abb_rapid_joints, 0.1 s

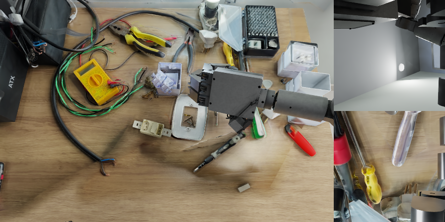R joints -64 83 -120 61 99 -49 41, 562 -196 41, 54 -15 -83, -57 -79 -22, 32, tips -59 -70 134, -66 -109 132, -42 -127 131, -5 -90 64. L joints -48 -108 -105 106 -66 -93 121, 189 48 147, 31 -33 89, -30 -92 -24, 43, tips -58 84 127, -63 132 123, -41 158 128, -11 105 32. Camera 294 -68 619, 33 2 -94, 1 -100 -2
T_ROB_R: MoveAbsJ [-63.7,82.7,-119.9,60.8,99.4,-49.3,41.3], vmax, fine, tool0;
T_ROB_R: g_MoveTo 32.1;
T_ROB_R: Set_thumb [-59.2,-69.7,133.9];
T_ROB_R: Set_index [-66.3,-109.4,131.9];
T_ROB_R: Set_middle [-42.3,-126.8,130.8];
T_ROB_R: Set_ring [-5.5,-89.9,64.3];
T_ROB_L: MoveAbsJ [-47.5,-107.6,-104.5,106.0,-66.4,-93.1,121.1], vmax, fine, tool0;
T_ROB_L: g_MoveTo 43.0;
T_ROB_L: Set_thumb [-57.8,83.8,127.4];
T_ROB_L: Set_index [-63.3,132.4,123.3];
T_ROB_L: Set_middle [-40.9,158.2,128.2];
T_ROB_L: Set_ring [-11.3,104.9,31.9];

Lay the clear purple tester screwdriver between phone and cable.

T_ROB_R: MoveAbsJ [-63.1,82.6,-121.4,61.4,97.4,-47.7,42.0], vmax, fine, tool0;
T_ROB_R: g_MoveTo 29.8;
T_ROB_R: Set_thumb [-59.3,-71.8,132.1];
T_ROB_R: Set_index [-64.8,-106.1,129.5];
T_ROB_R: Set_middle [-40.7,-123.2,128.4];
T_ROB_R: Set_ring [-5.5,-89.8,63.9];
T_ROB_L: MoveAbsJ [-51.0,-106.6,-103.8,103.2,-65.1,-94.8,120.5], vmax, fine, tool0;
T_ROB_L: g_MoveTo 43.4;
T_ROB_L: Set_thumb [-57.6,83.9,127.3];
T_ROB_L: Set_middle [-41.1,158.6,128.3];
T_ROB_L: Set_ring [-11.1,104.9,32.3];
